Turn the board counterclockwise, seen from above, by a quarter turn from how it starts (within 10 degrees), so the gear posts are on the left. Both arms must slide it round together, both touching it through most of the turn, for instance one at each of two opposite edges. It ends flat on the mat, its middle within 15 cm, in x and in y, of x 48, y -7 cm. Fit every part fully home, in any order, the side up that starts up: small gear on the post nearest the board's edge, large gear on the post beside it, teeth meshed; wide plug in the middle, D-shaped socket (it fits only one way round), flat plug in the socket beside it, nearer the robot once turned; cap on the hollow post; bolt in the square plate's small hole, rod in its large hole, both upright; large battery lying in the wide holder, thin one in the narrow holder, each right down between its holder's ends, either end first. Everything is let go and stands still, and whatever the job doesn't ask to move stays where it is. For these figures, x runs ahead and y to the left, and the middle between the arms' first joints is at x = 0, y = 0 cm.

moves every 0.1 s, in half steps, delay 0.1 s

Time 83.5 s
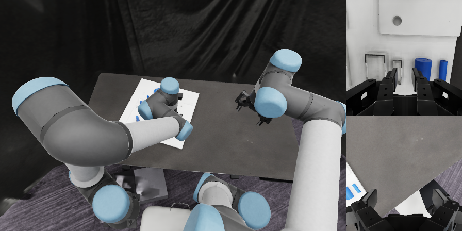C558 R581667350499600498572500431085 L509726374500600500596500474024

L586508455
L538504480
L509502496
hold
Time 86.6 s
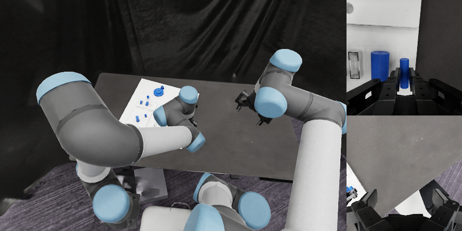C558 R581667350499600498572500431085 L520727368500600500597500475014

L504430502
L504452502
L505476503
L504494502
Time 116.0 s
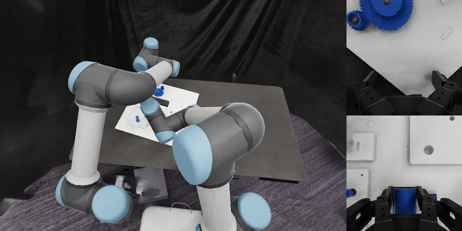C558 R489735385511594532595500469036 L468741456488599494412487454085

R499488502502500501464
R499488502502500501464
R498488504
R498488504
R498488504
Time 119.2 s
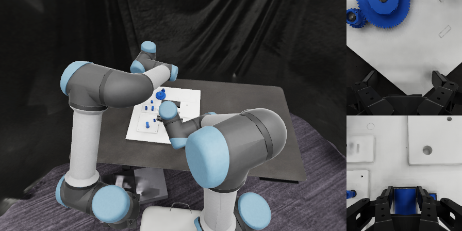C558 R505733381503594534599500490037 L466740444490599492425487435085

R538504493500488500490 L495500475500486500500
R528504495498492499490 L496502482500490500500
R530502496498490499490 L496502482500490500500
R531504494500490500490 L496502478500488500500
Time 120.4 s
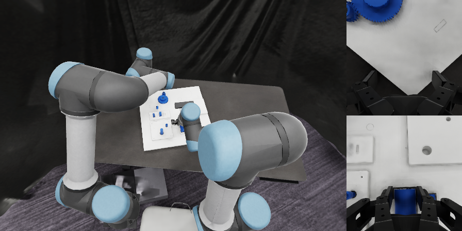C558 R520733380495594534599500514037 L464739431493599490444488418085

R532504499499484502490 L493502467500484500500
R528504499499486502490 L494502469500486500500
R525502500500488500490 L495502472500486500500
R524500502500488500490 L496500470500486500500
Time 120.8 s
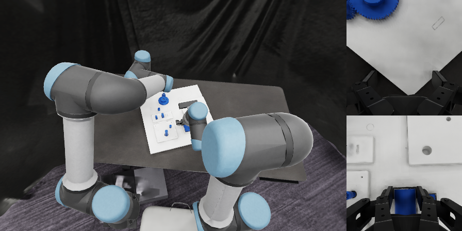C558 R525733380491594533597500525037 L463740425494599489452488413085

R526502503500486500490 L495500468500484500500
R525502504500486500490 L496502470500486500500
R522502505500486500490 L496502470500486500500
R521502502500488500490 L497502469500486500500
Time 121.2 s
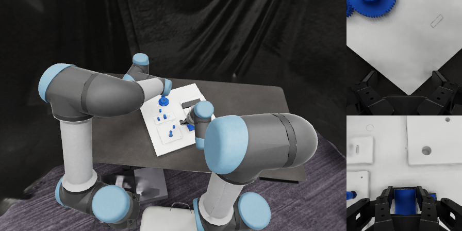C558 R529732382488594533594500534037 L462740420495599489461488409085

R521504502499486502490 L496502466498486499500
R520504502499486502490 L497502469498486499500
R519504503497486501490 L497502469498486499500
R517504502498486499490 L497500467499486502500
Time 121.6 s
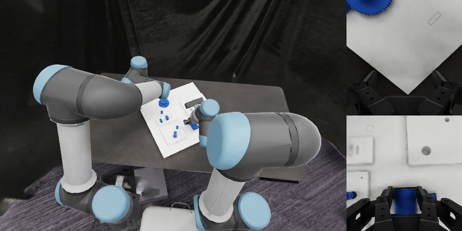C558 R533732383485594532591500543037 L461740414497599488469488406085

R516504504498486499490 L496500466500486500500
R515502506500486500490 L497500467500486500500
R515502506499486502490 L497502467500486500500
R514502508499486502490 L497502467500486500500
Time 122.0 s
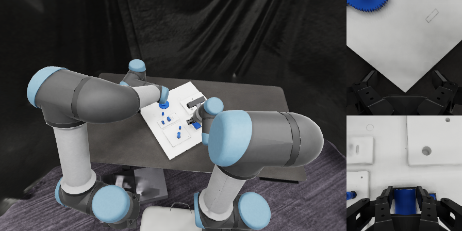C558 R536733384483594530586499551036 L460739408497599488478488403085

R512502507499486502490 L497502467500486500500
R511502508499486502490 L497502469500484500500
R507504504499492502490 L498504478499490502500
R506504506498492499490 L496504478500490500500
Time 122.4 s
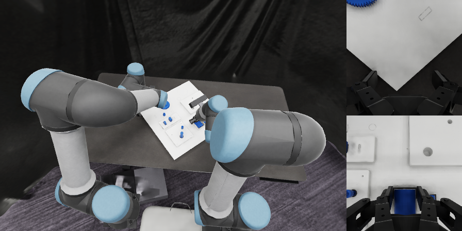C558 R538732386480594529582500558036 L460739403498599488487488402085

R507506504498490499490 L496504473500490500500
R508506507497484501490 L496502466500486500500
R506508506497486501490 L497502467499486502500
R504508502497490501490 L499502477498490499500
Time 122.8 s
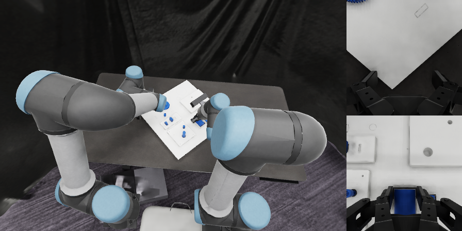C558 R539732388478594527577499564036 L459739397499599488495488401085

R504508502497490501490 L499504477498490499500
R503508504497488501490 L498504474500490500500
R503508506497486501490 L497504467499486502500
R503510504497486501490 L497502467500486500500
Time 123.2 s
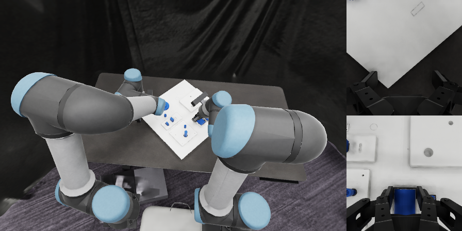C558 R540732389477594526572499569037 L459739393500599488502488401085

R502508501497490501490 L497502476500490500500
R501508503497490501490 L498502474500490500500
R500508504497488501490 L499502472500490500500
R499508506497484501490 L500502466500486500500
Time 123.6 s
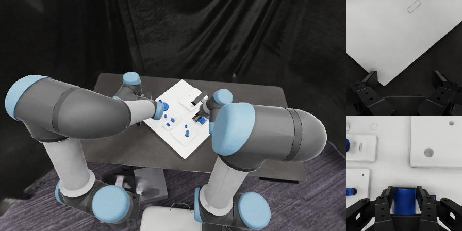C558 R540732391475594524567499574037 L459739388501599488509488401085

R497508505497486501490 L499502468500488500500
R499508502497490501490 L499502477499490502500
R497510501499490502490 L500502475500490500500
R496510503499488502490 L501504473500488500500
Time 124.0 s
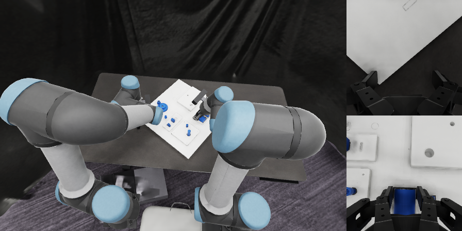C558 R540732392474594522562499579037 L459739383502599488516488402085

R494510506496486503490 L500504466500486500500
R494508506496486503490 L499502468499488502500
R496508503497488501490 L500502475500490500500
R495508502497488501490 L500502475498490499500
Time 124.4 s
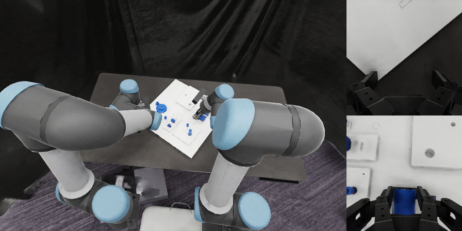C558 R540732394471594520555499584037 L459739377503599488524488404085

R494508503497488501490 L502502471498488499500
R491508504497486501490 L500502466500488500500
R489510503497486501490 L500502466500488500500
R490510501497488501490 L500502475500490500500
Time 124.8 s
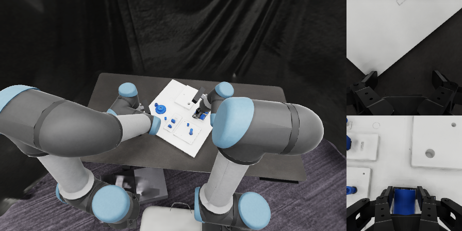C558 R539732395471594518548499587037 L459739372504599489531488406085

R490510501496490503490 L500502475499490502500
R488508501496488503490 L499502472500488500500
R486508501497486501490 L500502466500488500500
R487508500497488501490 L500502475500490500500
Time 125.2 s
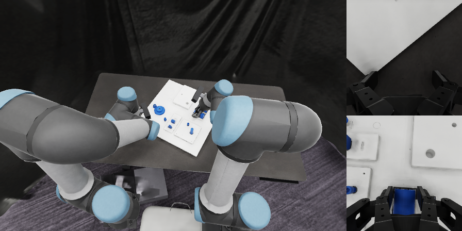C558 R538732397469594516543499590037 L459739367505599489537488408085

R487510500497490501490 L500502475499490502500
R487510500496488503490 L497502471500488500500
R489510499497490501490 L499502477500492500500
R490510497497492501490 L497502485500494500500
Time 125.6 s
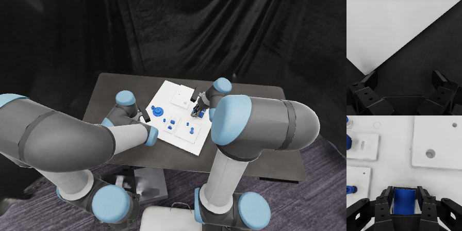C558 R536732398468594513536499593037 L458739362506599489544488411085

R490512497 L498500487
R491514495496492503490 L497500489
R493516492496490503490 L497500496
R496516491496492503490
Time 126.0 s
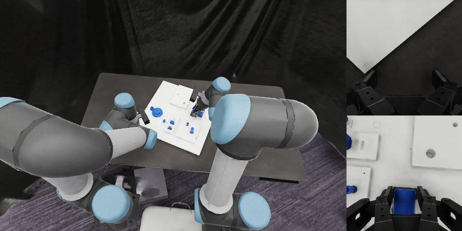C558 R536733398468594512532499595038 L458739360505599489545488412085

R497516494
R497514494
R497512494
R497510494497500501514
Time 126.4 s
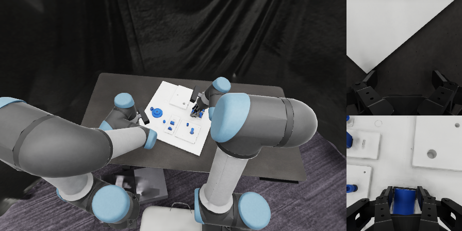C558 R536733398468594511531499595038 L458739360505599489545488412085

R497510494497500501507
R496502495499500502507 L500494500
R496494498 L500488500
R500478500 L499474502
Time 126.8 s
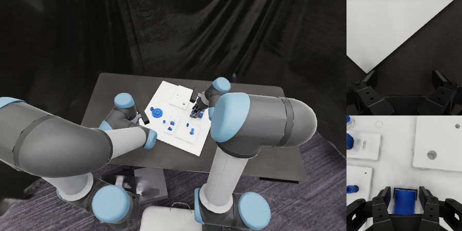C558 R535733398467594512531499595045 L458739360505599489545488412085

R502468501 L501466503
R500434500 L508434523
R501408498 L516408543
R501390498501500498540 L521388559
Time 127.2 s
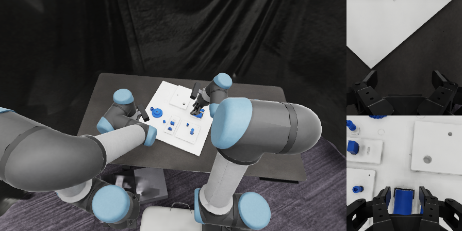C558 R535725399467594511531500595045 L458731362505599489545487412085

R501392498501500498540 L519388558
R501432498500500500539 L511430538
R499472497500500500527 L505468516
R499502497500500500515
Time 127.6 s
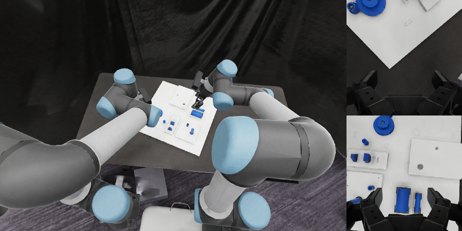C558 R535708399467594512531499595081 L461715370505599489545488412085

R502502496
R503504495
R501504494
R500504496
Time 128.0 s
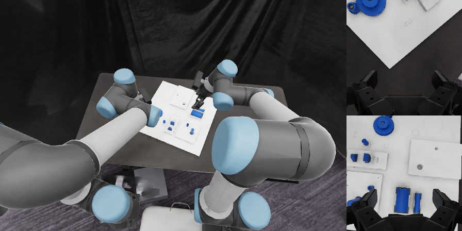C558 R535708399467594512531498595085 L461715370505599489545488412085

hold
hold
hold
hold
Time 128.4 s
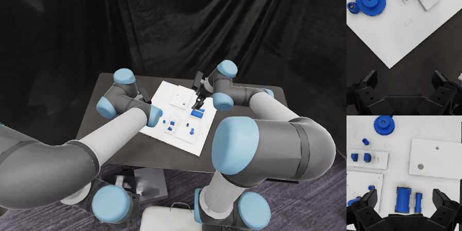C558 R535709398467594512531499595085 L461714370505599489545488412085

hold
hold
hold
hold
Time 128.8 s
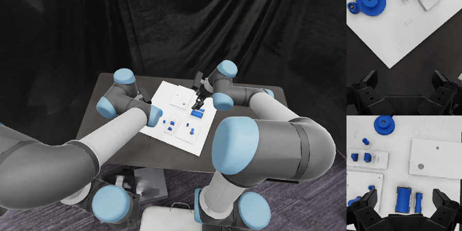C558 R535709398467594512531499595085 L461714370505599489545488412085

hold
hold
hold
hold
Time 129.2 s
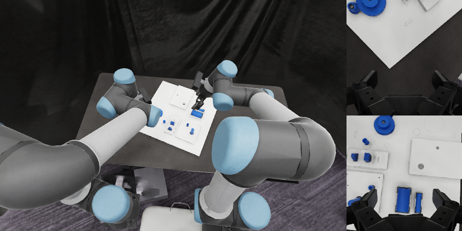C558 R535709398467594512531499595085 L461714370505599489545488412085

done
